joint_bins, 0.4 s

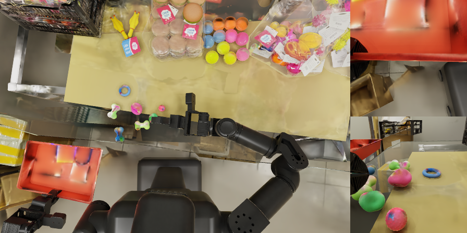R joints -60 -53 81 -118 -150 20 -17, 350 63 78, 8 90 -43, -4 -43 -90, 0. L joints 67 12 79 -120 -17 -59 -80, 13 502 29, 23 -4 -97, -95 20 -23, 3. Camera 306 -22 1044, 6 -1 -100, 1 -100 1

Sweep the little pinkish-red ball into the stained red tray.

162 117 116 85 144 44 114 0 120 99 109 106 93 126 143 0
